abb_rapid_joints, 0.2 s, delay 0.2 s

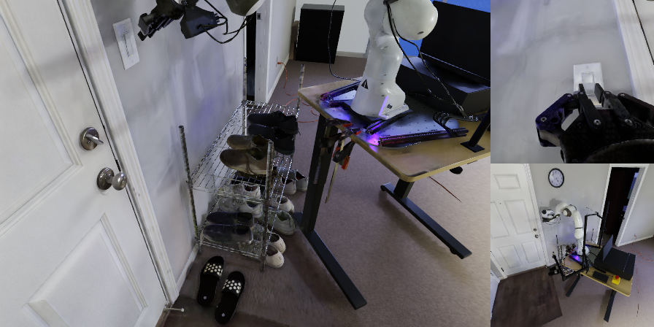R joints -3 20 0 -98 -62 143 89, 774 -125 366, 54 -58 -62, 73 68 0, 26. Camera 827 752 570, -29 -73 -62, -93 37 0
MoveAbsJ [-3.3,20.1,-0.2,-98.1,-62.3,143.4,88.6], vmax, fine, tool0;
g_MoveTo 25.6;

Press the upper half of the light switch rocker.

MoveAbsJ [-4.0,22.1,-0.3,-96.3,-62.3,144.2,88.4], vmax, fine, tool0;
g_MoveTo 0.2;
